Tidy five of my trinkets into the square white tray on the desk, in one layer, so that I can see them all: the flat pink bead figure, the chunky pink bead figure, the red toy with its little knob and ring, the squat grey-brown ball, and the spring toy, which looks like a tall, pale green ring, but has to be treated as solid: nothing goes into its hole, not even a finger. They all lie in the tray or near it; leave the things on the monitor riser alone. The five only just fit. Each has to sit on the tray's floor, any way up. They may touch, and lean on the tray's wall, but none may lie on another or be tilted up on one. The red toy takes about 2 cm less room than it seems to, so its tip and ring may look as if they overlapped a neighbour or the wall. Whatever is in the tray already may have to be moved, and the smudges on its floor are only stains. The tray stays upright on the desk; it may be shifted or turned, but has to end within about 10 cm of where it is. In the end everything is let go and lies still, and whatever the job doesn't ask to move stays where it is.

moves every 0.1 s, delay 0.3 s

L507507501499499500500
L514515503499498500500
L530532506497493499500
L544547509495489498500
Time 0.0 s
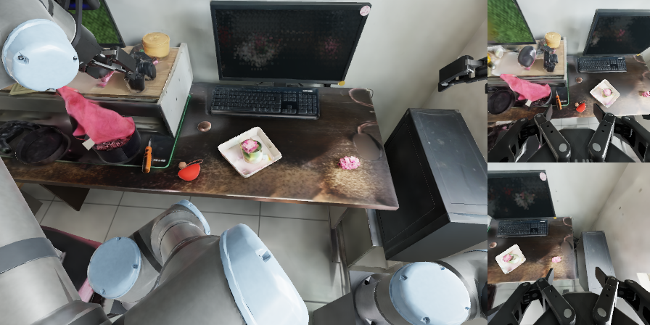C556 R610596363506589546599500488087 L422595382508588547599497487088

L557561511492483497500
L566570513489479496500
L572576513487474496495
L575579514485471496495
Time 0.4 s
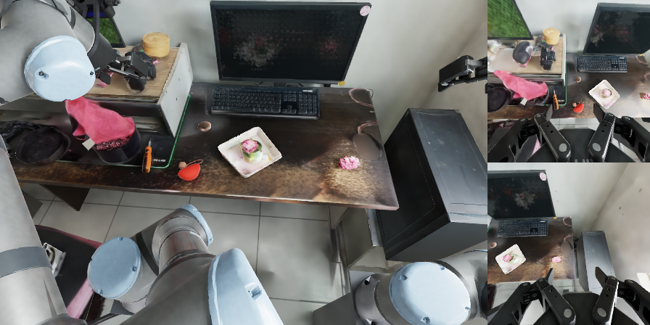C556 R610596363506589546599500488087 L428601384507589545600496492088

L576580513484468496494
L577581513484466495490
L578581513483465495500
L578582513483465495500
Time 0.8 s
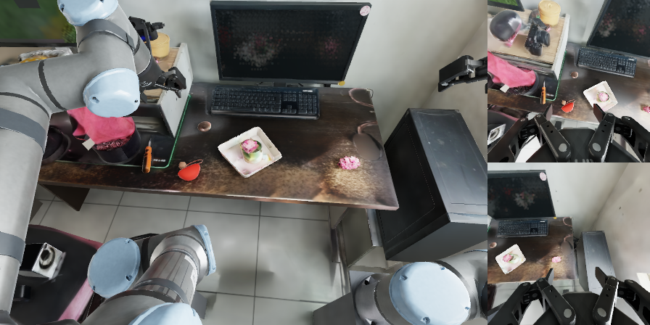C556 R610596363506589546599500488087 L444619387502593536599493513085

L578582513483466495500
L578581513483466495500
L578581513484469496500
L578581513485471496500
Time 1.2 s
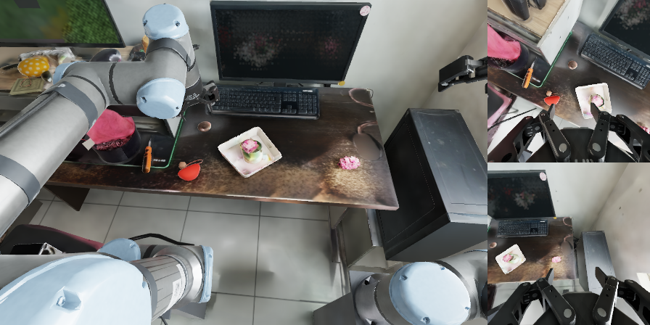C556 R610596363506589546599500488087 L463639391499598522591492541078

L573576513488476497500
L568571512490480497500
L553555510493485498500
L540541507495490499500
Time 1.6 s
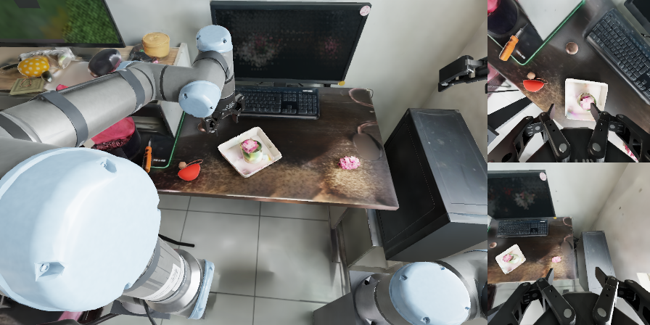C556 R610596363506589546599500488087 L481658394498600508576496565078

L525526505497494499500
L515515503499497500500
L508508502
L504503501
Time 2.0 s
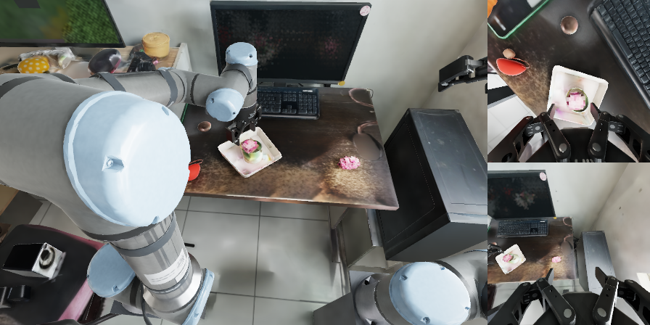C556 R610596363506589546599500488087 L495672396500600501567500575078

L502501501
hold
hold
hold
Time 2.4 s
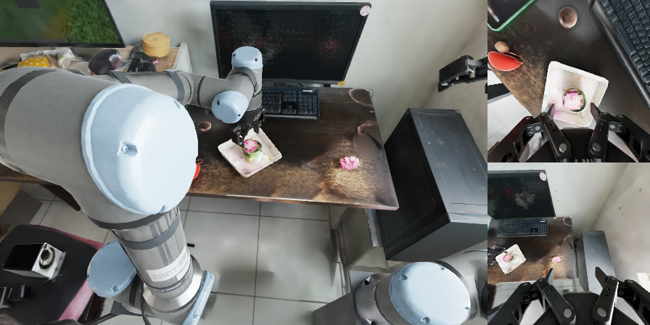C556 R610596363506589546599500488087 L497675397500600500565500576078

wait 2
L500510499
L500520499500501500500
L500525499
L499528498
L499522498
L499516498
L499510498499500500460
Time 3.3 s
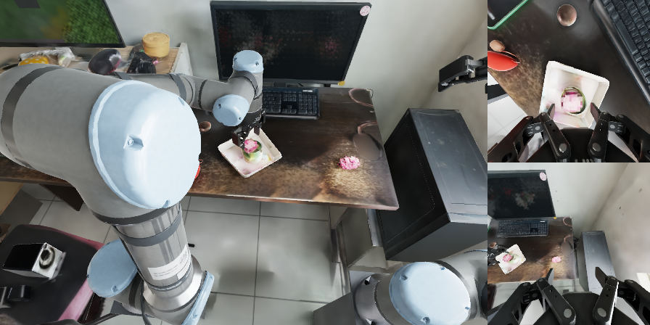C556 R610596363506589546599500488087 L498678397500600501565500576078

L500506499499500500460
L500503499499500500460
L500502499
L500501499500500500460
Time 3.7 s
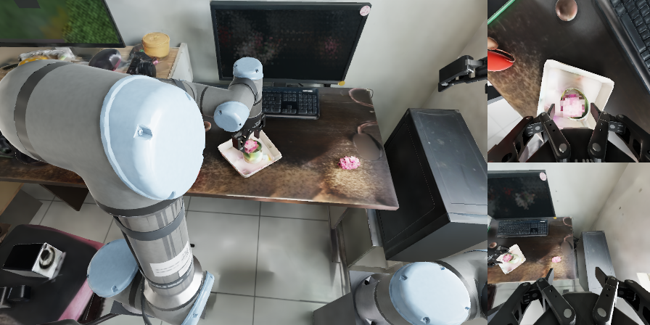C556 R610596363506589546599500488087 L498683397500600500566500575077

L500500499500500500460
L500500499500500500460
L493493499500501500460
L486486499500502500490
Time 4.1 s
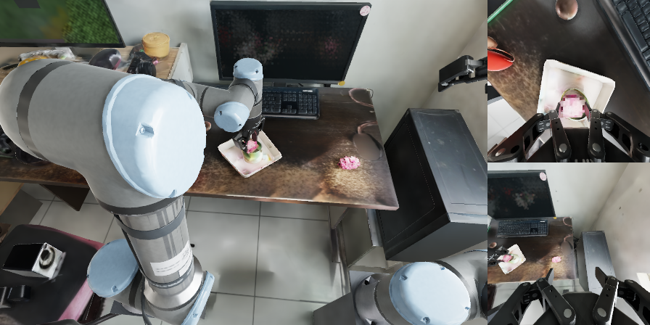C556 R610596363506589546599500488087 L498683397500600500566500575053

L482485500500518500490
L480485501500533500490
L481489501500547500490
L482492501500557500490
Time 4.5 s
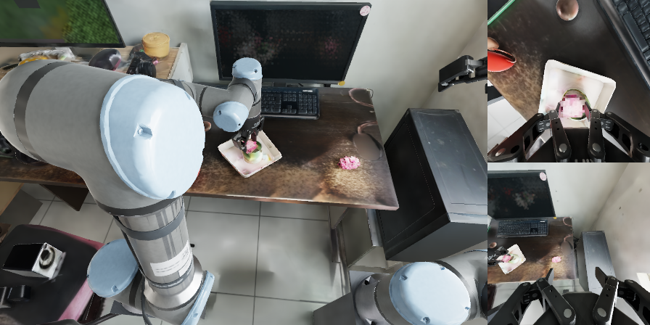C556 R610596363506589546599500488087 L496682397500600500567501575053

L482494500500562500490
L483496500500565500490
L482496500500567499490
L482497501500567500490
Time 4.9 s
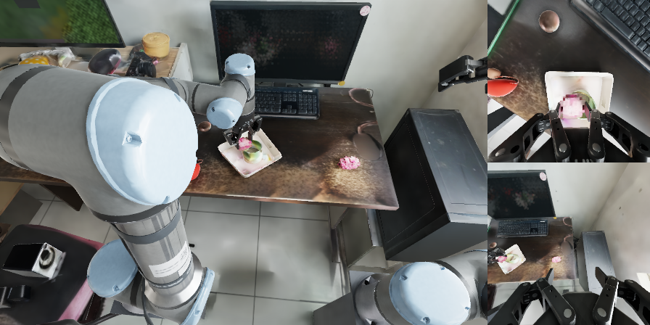C556 R610596363506589546599500488087 L492680397500600499588501548053

L481497501500568500490
L480498501501567500490
L478498501501565500490
L477498501501563500490
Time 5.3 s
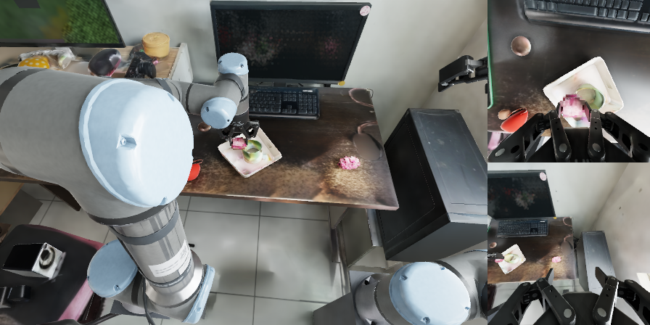C556 R610596363506589546599500488087 L488679397500600499600500494053

L478498501501552500490
L480498501500541500490
L486498501500527500490
L491498501500516500490
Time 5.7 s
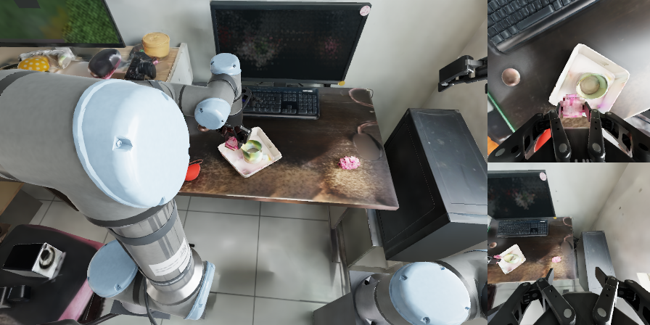C556 R610596363506589546599500488087 L483679397500600500582500443053

L495499501500509500490
L497499500500504500490
hold
hold
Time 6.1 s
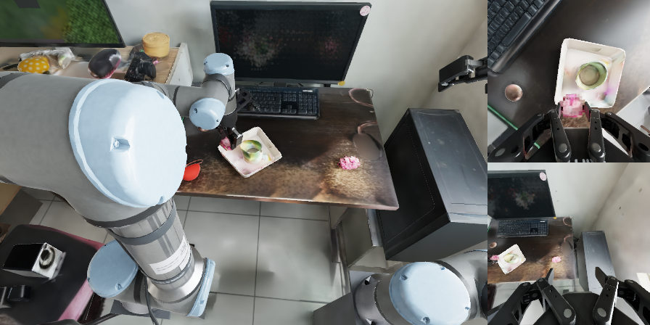C556 R610596363506589546599500488087 L479679397500600499564500423053

hold
hold
hold
L504509501
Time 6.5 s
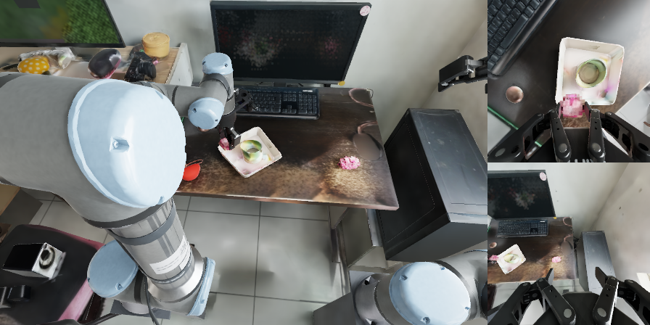C556 R610596363506589546599500488087 L479679397500600499561500420053

L506519501500501500490
L509531501
L510540500
L509539500
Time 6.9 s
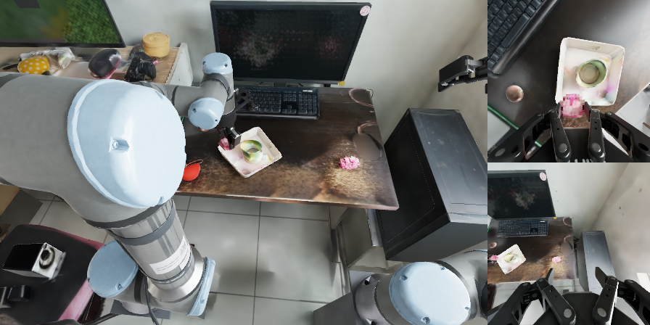C556 R610596363506589546599500488087 L479679397500600500562500421053

L508536499
L506531499
L505526499
L504519499
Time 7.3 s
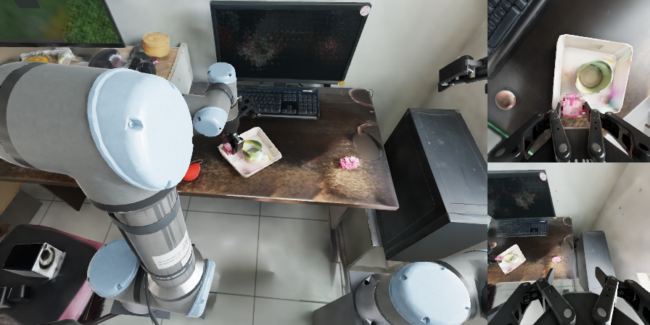C556 R610596363506589546599500488087 L480686397500600500561500421053

L503513500
L502508500
L501504500
L501502500
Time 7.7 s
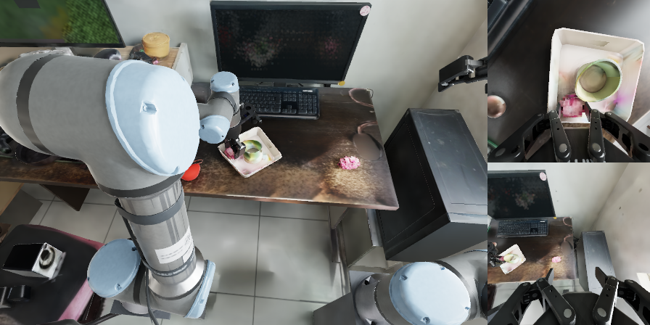C556 R610596363506589546599500488087 L482693397500600500561500421053

hold
hold
hold
hold
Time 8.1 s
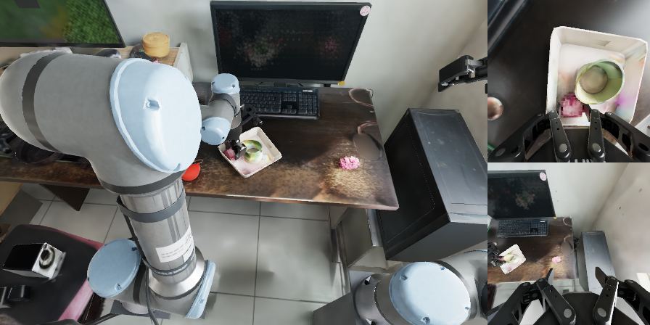C556 R610596363506589546599500488087 L482694397500600500561500421053

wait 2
L500500500501500500514
L500499500501500500507
L500497500501500500507
L499495500500500500507
L499484500
L499474500
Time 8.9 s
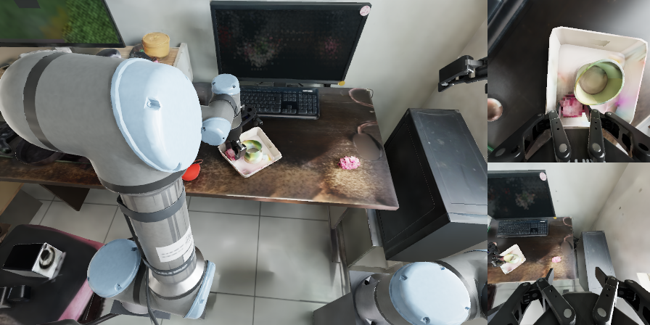C556 R610596363506589546599500488087 L482695397500600500560500420054

L502453500
L504436501
L514440501500511500509
L523449501500522500509
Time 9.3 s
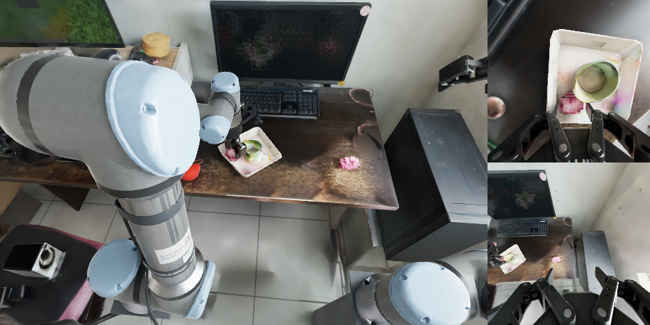C556 R610596363506589546599500488087 L482692397500600500560500420060

L530469500500537500517
L533485500500549500517
L535498501500554500516
L536507501500555500515
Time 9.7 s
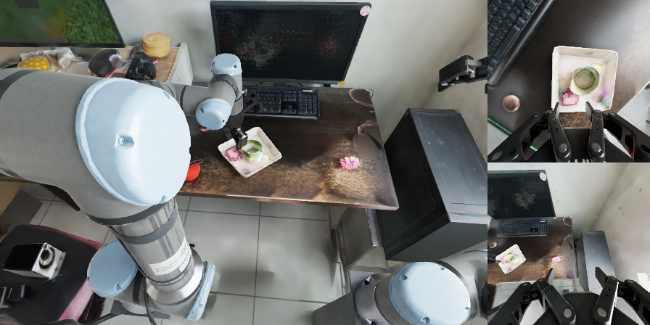C556 R610596363506589546599500488087 L485678397500600500554500416064

L533511501500545500512
L529511501500535500511
L520509501500523500505
L513506501500514500500
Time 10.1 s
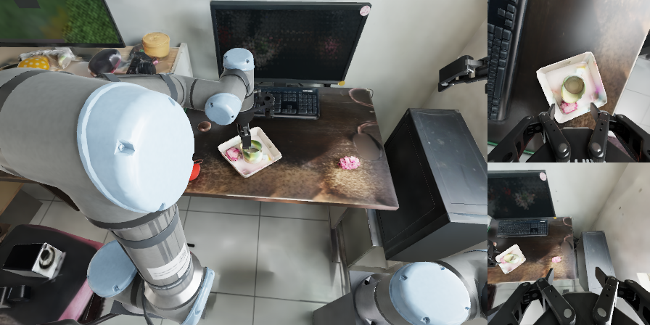C556 R610596363506589546599500488087 L493676397500600500515500401080

L507503501500507500500
L504502500500503500500
L502501500
hold
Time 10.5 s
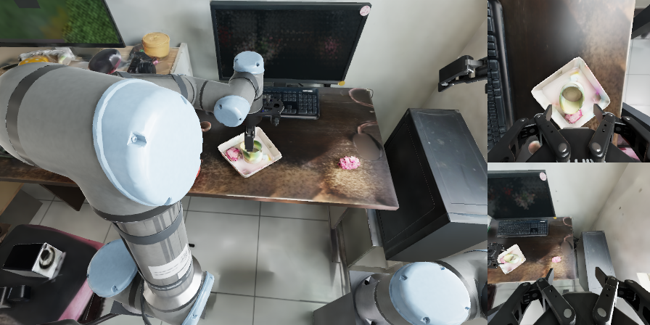C556 R610596363506589546599500488087 L499678397500600500492500400088

hold
hold
hold
L500507500500498500500
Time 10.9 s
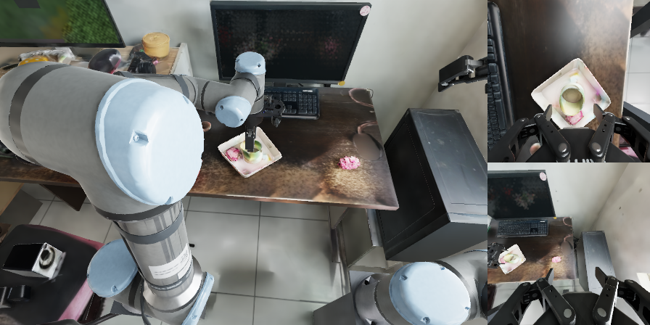C556 R610596363506589546599500488087 L500679397500600500490500401088

L500515500500495500500
L500522499500495500500
L500528498500495500500
L500527498500497500500
L500525499
L500519499
L500513499
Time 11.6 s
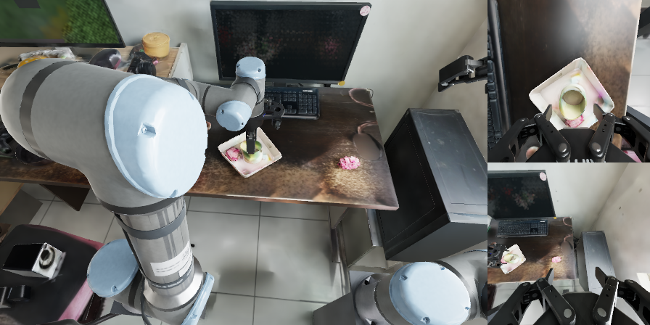C556 R610596363506589546599500488087 L500683398500600500493500400088

L499508499499499500460
L499505499499499500460
L499503499499500500460
L499502499
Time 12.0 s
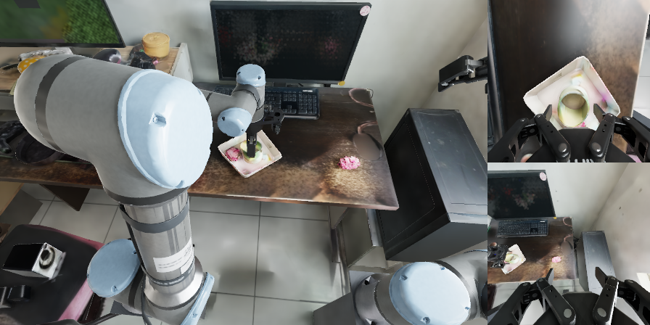C556 R610596363506589546599500488087 L500688398500600500494500400088

L499501499500500500460
L499500499500500500460
L499500499500500500460
L498489497500500500460
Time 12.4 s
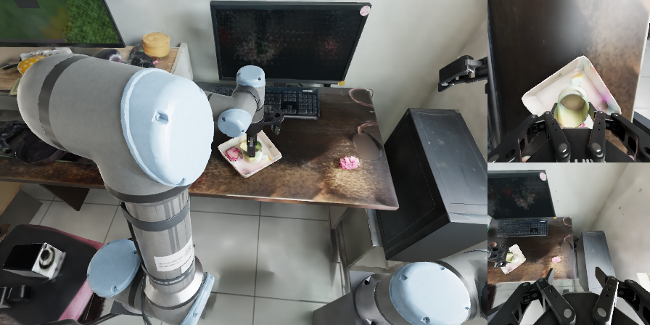C556 R610596363506589546599500488087 L500689397500600500494500400067

L497478494
L496476491500485500490
L495476491500470500490
L495482490500455500490
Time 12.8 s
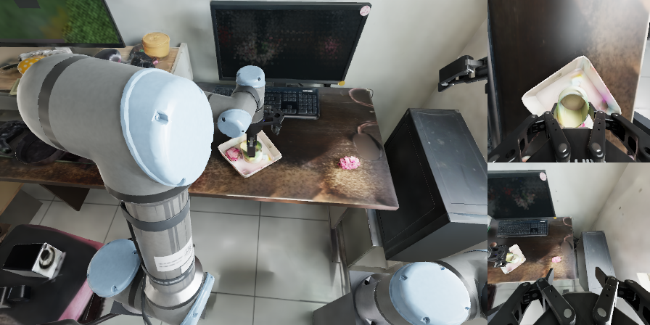C556 R610596363506589546599500488087 L500689397500600500494500400067

L495488490500445500490
L495492490500439500490
L495494490500436500490
L495496490500435500490
